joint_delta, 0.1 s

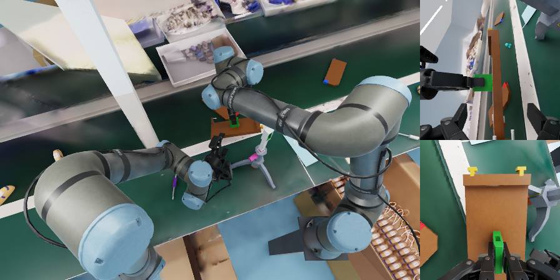R joints -45 -118 -82 -91 97 133, 473 -55 130, -35 -19 -92, -94 1 35, 14. L joints -129 -101 -132 -140 -104 249, 379 -11 116, 87 -43 -24, -34 -18 -92, 88. Camera -80 39 1008, 46 1 -89, -1 -100 -2

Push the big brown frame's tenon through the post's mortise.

R500500500500500500487 L497498500500494499499
